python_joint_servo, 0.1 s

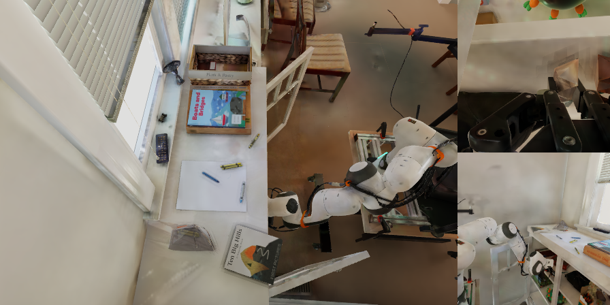R joints 49 81 -31 -86 24 195 30, 737 231 -362, 70 -6 -72, 8 100 -1, 21. Camera 763 595 1024, 4 -46 -89, -100 -9 1
arm.servo_j([0.852, 1.416, -0.542, -1.499, 0.417, 3.400, 0.528])
arm.gripper.move(0.021)

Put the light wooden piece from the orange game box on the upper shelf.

arm.servo_j([0.855, 1.427, -0.551, -1.487, 0.419, 3.403, 0.542])
arm.gripper.move(0.000)
